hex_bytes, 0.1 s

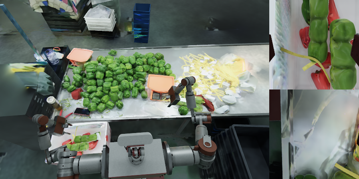R 288 1192 671, -30 95 -7, -4 6 100, 83. L -605 1229 428, 44 90 4, 7 1 -100, 72. Camera 1368, -2 82 57, 100 3 0

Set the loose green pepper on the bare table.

70180980484A7DA769012800800800800800800282
